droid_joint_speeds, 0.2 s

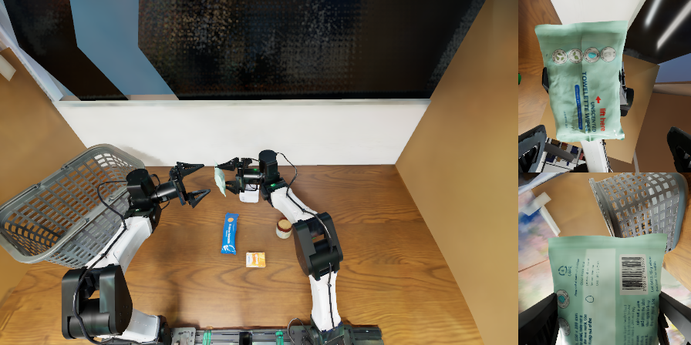R joints 20 120 92 22 -65 107, 453 81 302, 9 99 -5, -36 -2 -93, 69. L joints 4 90 61 24 68 -103, 410 128 336, 44 -90 -4, 29 10 95, 97. Camera -49 -47 916, 64 -1 -77, -2 -100 0

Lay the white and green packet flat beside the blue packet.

[0.01, -0.03, -0.02, -0.03, 0.02, -0.08, 0.38, 0.29, -0.04, 0.32, -1.11, 0.08, 1.18, 0.00]
